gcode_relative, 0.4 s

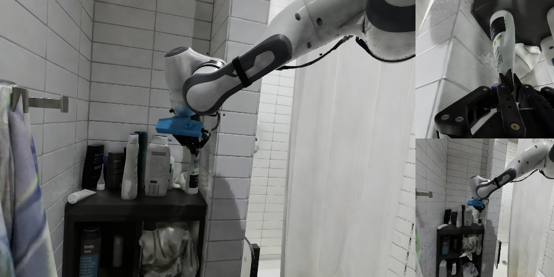R 679 142 181, 37 -44 -82, 77 64 0, 8. Camera -13 529 289, 84 -53 -7, -52 -85 9

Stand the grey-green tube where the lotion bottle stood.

G91 G1 X-0.1 Y-7.0 Z-13.9 A-0.1 B-0.2 C-2.3 S0.0
